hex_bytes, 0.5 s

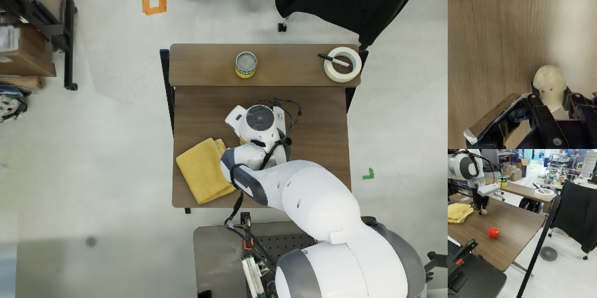R 89 1080 196, 0 100 1, 7 1 -100, 30. Camera 1095, 0 99 16, 100 0 0

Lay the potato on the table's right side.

A1583B5657FA7F99AAFFF
